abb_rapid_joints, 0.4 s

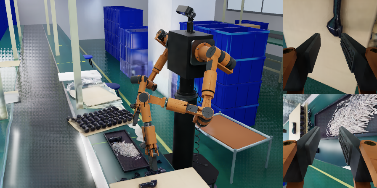R joints 127 -99 -129 -84 29 66 58, 436 163 146, 42 66 -62, -1 -68 -73, 29. L joints -122 -55 126 -93 -23 112 -25, 501 626 141, 0 41 -91, 0 -91 -41, 32. Camera 940 1679 915, -32 -88 -34, -94 34 0
T_ROB_R: MoveAbsJ [127.4,-98.7,-129.4,-83.7,29.0,66.2,57.8], vmax, fine, tool0;
T_ROB_R: g_MoveTo 29.3;
T_ROB_L: MoveAbsJ [-121.8,-55.4,125.5,-93.1,-23.2,112.2,-24.6], vmax, fine, tool0;
T_ROB_L: g_MoveTo 31.9;

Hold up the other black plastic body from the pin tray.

T_ROB_R: MoveAbsJ [129.1,-99.3,-130.1,-80.9,28.7,66.9,57.3], vmax, fine, tool0;
T_ROB_R: g_MoveTo 30.5;
T_ROB_L: MoveAbsJ [-121.5,-55.0,125.5,-93.0,-23.2,112.0,-24.4], vmax, fine, tool0;
T_ROB_L: g_MoveTo 32.6;
